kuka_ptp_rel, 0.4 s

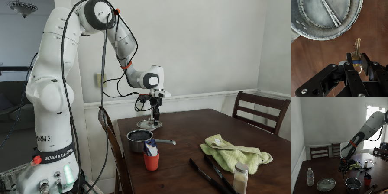R joints 1 19 -2 -125 2 143 39, 548 -9 126, -5 0 -100, 65 76 -3, 22. Camera -137 -623 498, 68 70 -22, 71 -71 -3

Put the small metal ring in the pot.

PTP_REL {A1 -0.63, A2 -8.23, A3 1.38, A4 -10.36, A5 -0.66, A6 2.41, A7 -9.42}
GRIP(0.2)
